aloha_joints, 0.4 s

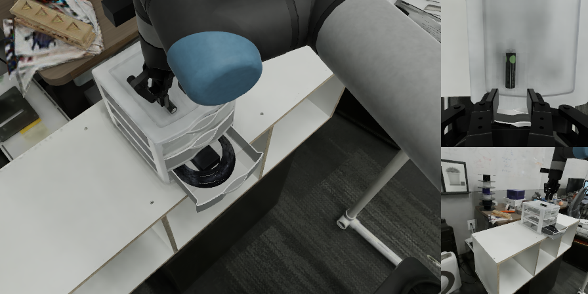R joints -197 -73 84 -106 -89 -16, 644 -52 238, 8 0 -100, -1 -100 0, 32. Camera 316 141 785, 34 -30 -89, -65 -76 1
[-3.440, -1.266, 1.464, -1.846, -1.546, -0.285, 0.38]

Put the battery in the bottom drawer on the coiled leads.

[-3.426, -1.234, 1.418, -1.825, -1.549, -0.272, 0.37]
